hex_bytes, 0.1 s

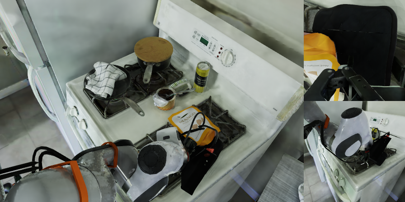R 126 801 412, 37 82 44, -54 58 -62, 58. Camera 863, 0 77 64, 100 0 0

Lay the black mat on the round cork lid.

7FE7D67D88008008004F9
